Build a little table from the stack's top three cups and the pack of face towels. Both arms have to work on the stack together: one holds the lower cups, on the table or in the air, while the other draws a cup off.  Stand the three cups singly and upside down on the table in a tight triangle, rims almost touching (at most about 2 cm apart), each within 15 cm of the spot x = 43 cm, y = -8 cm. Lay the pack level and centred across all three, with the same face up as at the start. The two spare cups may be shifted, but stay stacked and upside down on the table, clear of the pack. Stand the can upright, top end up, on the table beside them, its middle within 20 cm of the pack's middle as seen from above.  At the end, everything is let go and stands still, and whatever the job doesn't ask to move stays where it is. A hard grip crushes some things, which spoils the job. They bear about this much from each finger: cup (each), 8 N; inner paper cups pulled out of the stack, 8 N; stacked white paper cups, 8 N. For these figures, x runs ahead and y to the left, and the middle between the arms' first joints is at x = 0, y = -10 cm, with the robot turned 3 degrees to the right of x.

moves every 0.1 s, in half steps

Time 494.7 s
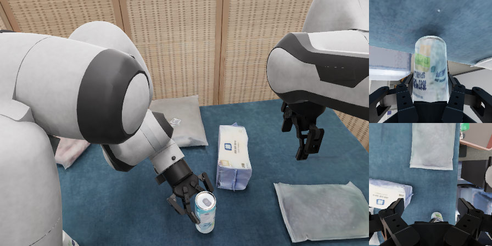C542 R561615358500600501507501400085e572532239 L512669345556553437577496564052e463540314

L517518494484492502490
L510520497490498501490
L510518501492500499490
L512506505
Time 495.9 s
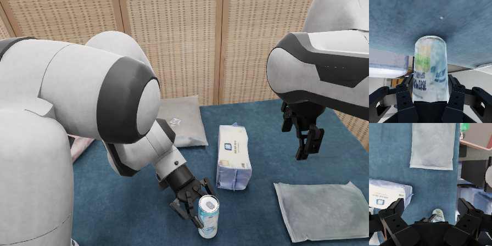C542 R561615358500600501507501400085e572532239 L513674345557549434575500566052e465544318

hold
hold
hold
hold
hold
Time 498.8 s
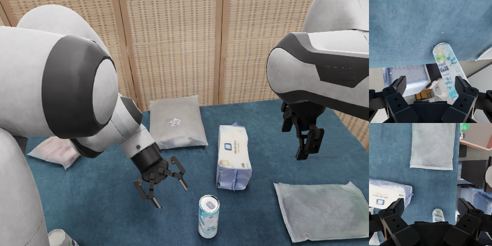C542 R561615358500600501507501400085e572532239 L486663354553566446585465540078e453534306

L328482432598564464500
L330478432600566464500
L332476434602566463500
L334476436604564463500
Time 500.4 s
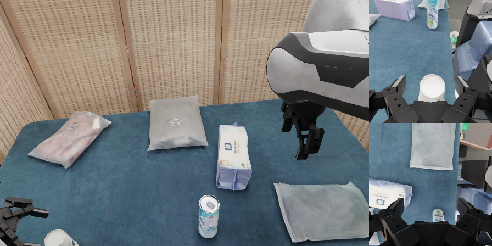C542 R561615358500600501507501400085e572532239 L409656329580559513517500401078e427527282

L466516496502514496500e492526594
L476512497500508498500
L480506500498506498500
L482504500
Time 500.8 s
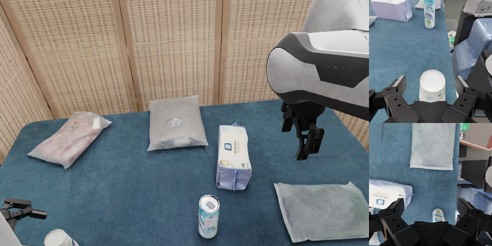C542 R561615358500600501507501400085e572532239 L408657329581558512514501401078e426528290

L482502498
L482506498
L486510497
L494510495
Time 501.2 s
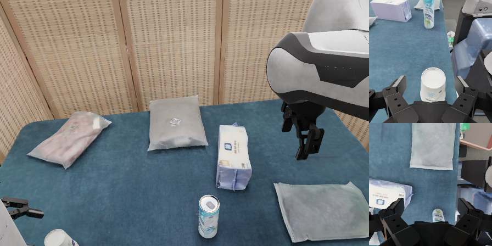C542 R561615358500600501507501400085e572532239 L406657329581557510512500401078e426529292

L498508496
hold
L504498500
L504494502
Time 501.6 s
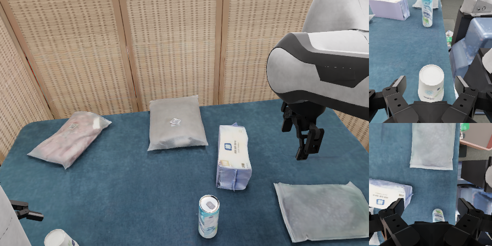C542 R561615358500600501507501400085e572532239 L405658328582557509511499401078e426530295

L504494504
L504494504
L504494502
L504494502
L504494502
L504494502
L512502503
L522510502
L542530502
L560548500
L571558497
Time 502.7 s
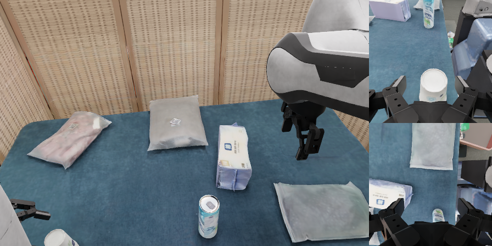C542 R561615358500600501507501400085e572532239 L409660330582556510512500401078e426530296

L573562496
L559554494
L545546495
L529538493
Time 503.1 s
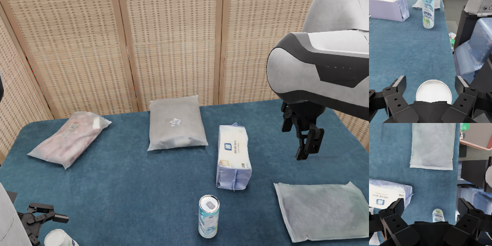C542 R561615358500600501507501400085e572532239 L419666330582556510512500401078e428531297

L521534492
L511530491
L505526490
L501524490
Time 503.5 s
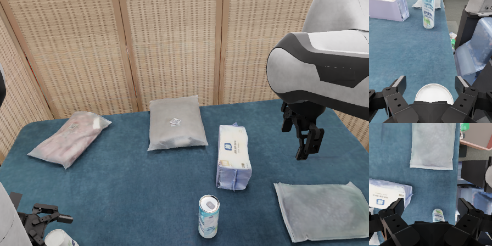C542 R561615358500600501507501400085e572532239 L421667331582556511513500401078e428531298

L501524490
L501524490
L501524490
L501522490
L501518492
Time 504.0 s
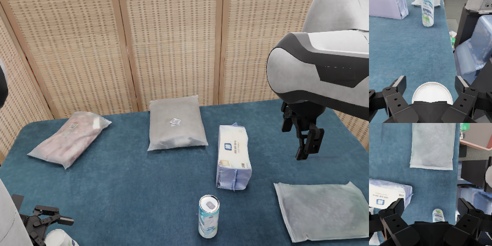C542 R561615358500600501507501400085e572532239 L422669330582557510512500401078e429531298

L499512494
L498506498
hold
L498496504
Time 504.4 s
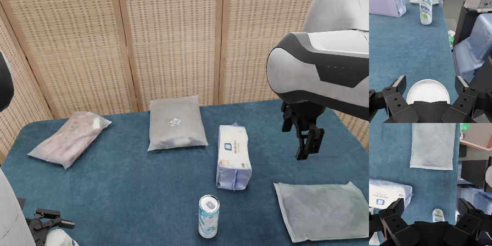C542 R561615358500600501507501400085e572532239 L422671329582557509512499401078e429532300

L497494506
L497494506
L497494506
L498494504
L500496502
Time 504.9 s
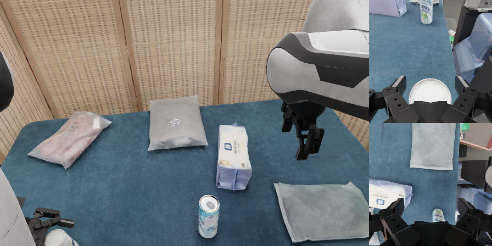C542 R561615358500600501507501400085e572532239 L421671329581557509512500401078e429532300

L502496500
L502496500
L502496500
L502496500500500500473
L502496500500500500473
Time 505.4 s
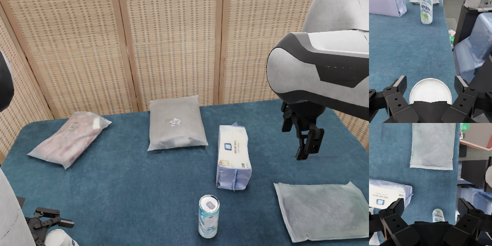C542 R561615358500600501507501400085e572532239 L421671329581558509512500401068e429532300

L502496500500500500475
L502496500500500500490
L500496500
L500496500
L500496500
L500496500
L500496500
L500496500
hold
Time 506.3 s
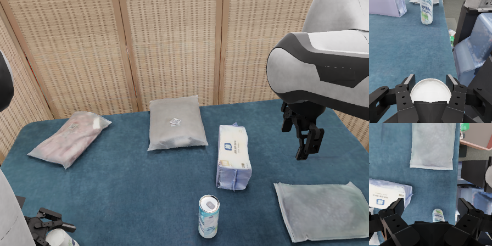C542 R561615358500600501507501400085e572532239 L421670330581558509511500401051e429532300

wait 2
L500500496
L501500494
L501500494
L501500494
L501500494
L501500494
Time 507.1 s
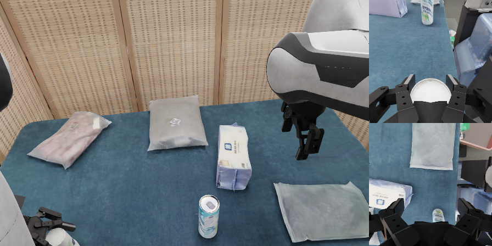C542 R561615358500600501507501400085e572532239 L421670330581557510512500401051e429532300

L500500496
hold
hold
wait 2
R498504502492508499500 L502486500
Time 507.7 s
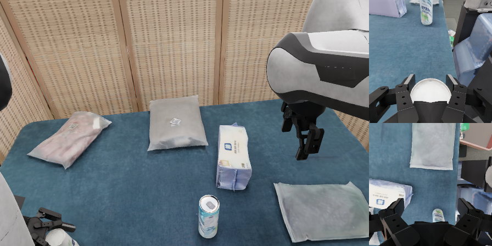C542 R561615358500600501507501400085e572531240 L421670329581557509511500401051e429531299

R494510503484516500500 L502470500
R487522511462538500500 L525448513500498496500
R478532520442556500500 L548430525503498494500
R468542535421574502500 L590428544505498490500
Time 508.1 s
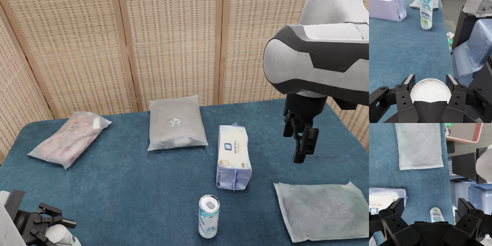C542 R561616356500600491494491401085e571530244 L423665330582557508511498401051e429529293

R463554550407586502500 L621430555505500486500
R459560560399594503500 L641438559506500485500
R459564566395596503500 L648446566504500484500
R459564566393596503500 L649450572504496484500
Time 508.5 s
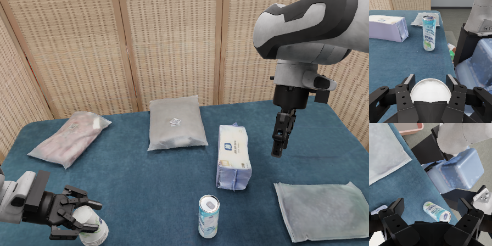C542 R554624359482583448450446432085e569524282 L444654338587549507509499400051e431525278

R459558562395596503500 L647454574503496486500
R461552560397596503500 L645454574503496486500
R464548559399596503500 L643454573503496486500
R464544557399596503500 L641454573502496484500
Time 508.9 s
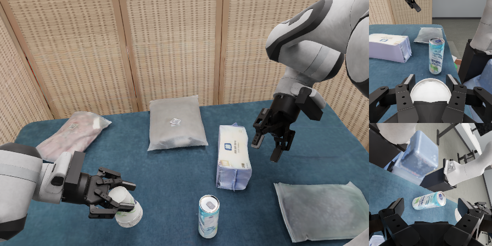C542 R548632366448550431432427497085e573533313 L466646348590542507508500400051e433524275

R466542555399594503500 L641454573502496484500
R466542553399594503500 L641456575502496484500
R466544551401594504500 L640454579501496486500
R467542547405590504500 L640454583501496486500
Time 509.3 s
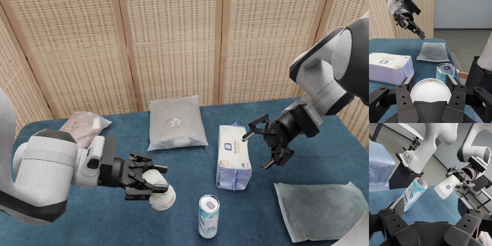C542 R543640373417519448448441562085e579542327 L487638355594534507508499400051e436524276

R468542537407588504500 L642456585501498486500
R473536529419576504500 L642460587501498486500
R475534524431566503500 L643468590501498486500
R482524518450550501500 L643478591501498488500
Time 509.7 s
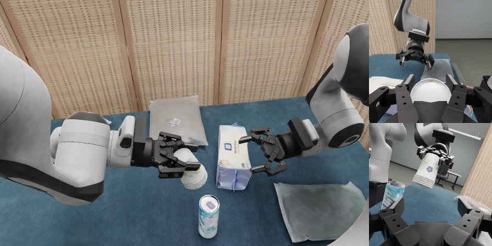C542 R539645378403503476476469592085e582545330 L505628363596526508508500400051e439524277

R486518515462538500500 L645486592499498488500
R493508511476524499500 L632496586499498490500
R497500510486514499500 L618502581499498492500
R501496508492510499500 L589512568499498494500
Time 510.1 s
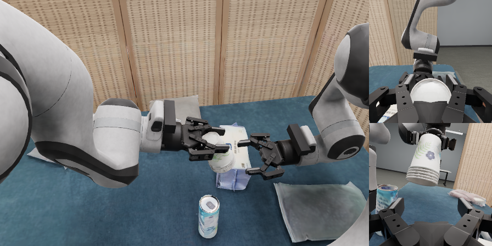C542 R537647378401499488488482598085e582545330 L525621372598519507507501400051e447525284

R501496510494508497500 L568516559
R501496508494508497500 L543522547
R501496508496508498500 L530524537
R502494504496506500500 L523524533
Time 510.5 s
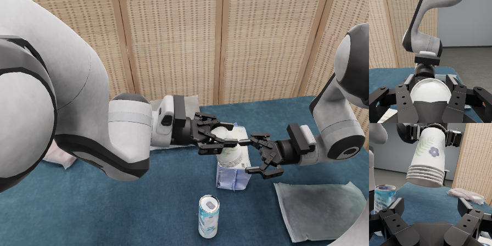C542 R538648379401500490490484598085e582545329 L530621375598519506506501400051e450526287

R500494500 L521524528
R500496498 L521524528
L521524528
L520526524
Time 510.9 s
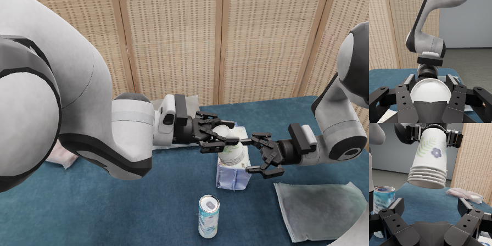C542 R538647379400500492492485598085e582544328 L531620376598518508508500400051e451526288

L512528517
L505526511
L499518506
L496506502
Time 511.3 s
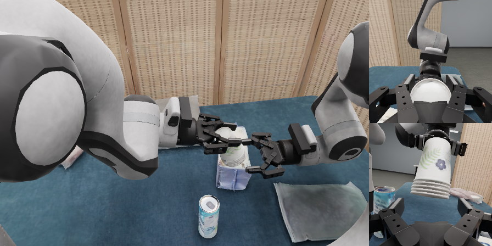C542 R538647379400500492492485599085e582544328 L533625379598519508508499400051e454527292

L496494498
L494488495
L494488495
L494490495
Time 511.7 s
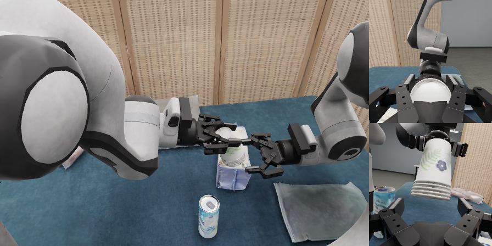C542 R537647379400500491492485598085e582544328 L533625379598518508508500400051e454528292

L494492495
L497492494
L497492494
L499494494
L497494494
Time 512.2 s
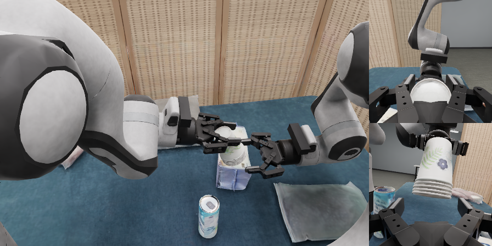C542 R537647379400500491492485598085e582544328 L533624379598518508508500400051e454528292

L497496494
L497500494
L497502494
L498502496
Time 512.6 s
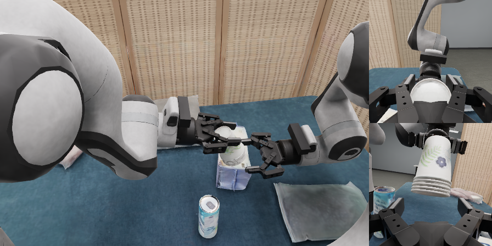C542 R538647379400500491492485598085e582544328 L532623378598517508508500400051e453527291

hold
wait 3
R488498501
R476494497
R456492495
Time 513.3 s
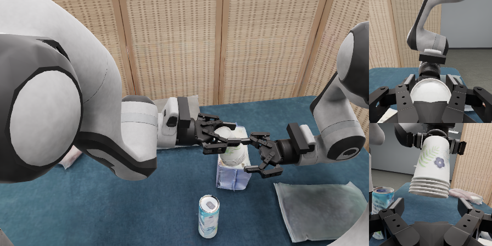C542 R536646380400499491492484598085e582544328 L532624378598518508508500400051e453527291

R441492490
R439494486
R444494482
R456494481
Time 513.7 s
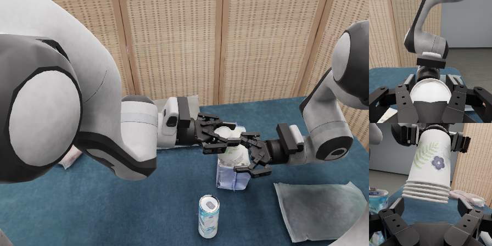C542 R529647380400498491491485598085e580544329 L532623378598518508509500400051e453527291

R466490482
R477488486
R485486486
R489486487
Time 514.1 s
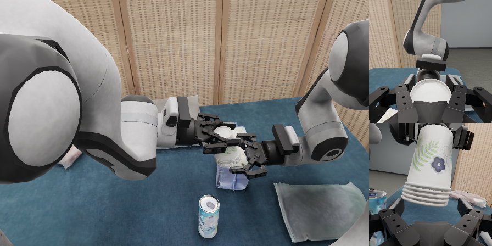C542 R526647380400498491491485598085e579544329 L532623378598518509509500400051e453527291

R489486487
R490486485
R491486487
R493486487
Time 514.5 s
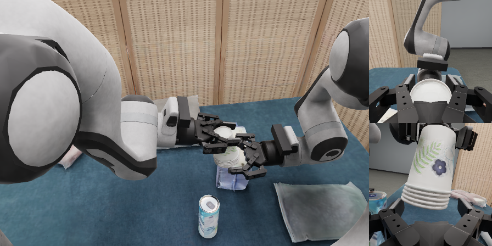C542 R525647379400499491491485598085e578543328 L532623378598518508509500400051e453527291

R497488492
R500492498 L500504500
R502494502 L500506498
R502498504 L500508498
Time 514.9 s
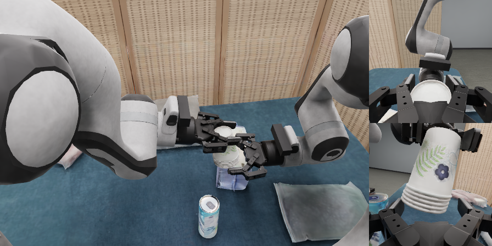C542 R525646377400501491491484598085e577541326 L532623378598517509509500400051e453527291

R502498504 L500508498
R502498504 L500508498
R502498504 L500508498
R502498504 L500508498
R502498504 L500508498
R502498504 L500508498
R502498504 L500508498
R502498504 L500508498
R502498504 L498508498500500498500
L496506498503500494500
L494506495503500492500
L490504495505498488500
L488504495505498486500
L488504495508498485500
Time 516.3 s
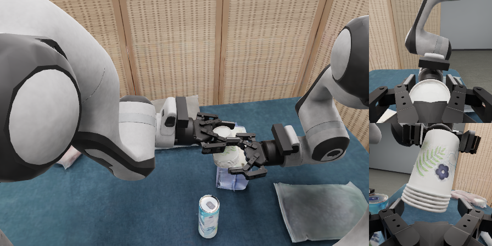C542 R525645377400500492492485598085e577541326 L531623378599515508508501400051e453527291

L488504495508496483500
L488504497508494483500
L490504497508494481500
L490502497508494481500
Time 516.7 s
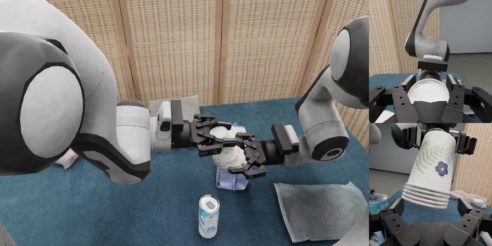C542 R525645378400500491491485598085e577541326 L530622377599510509508503400051e453528293

L492502497506494481500
L492502497506494483500
L494500497508494483500
L494498495508494481500
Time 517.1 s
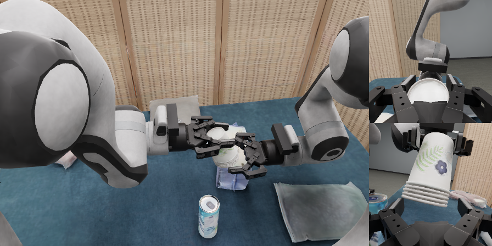C542 R525645378400500491491485598085e578542326 L528623377599504509509505401051e453528294

L494498495508494481500
L494498495508494481500
L494498497508494481500
L494498497508494481500
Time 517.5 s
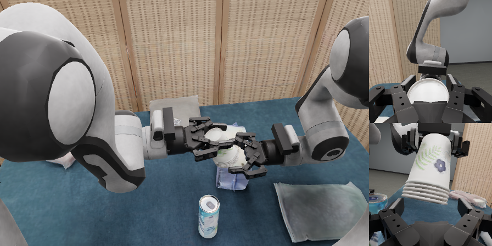C542 R525645378400499491492485598085e578542326 L527622376599498510510506401051e453529296

L494498497508492481500
L494498497508492483500
L496498498508492483500
L496498498506494485500
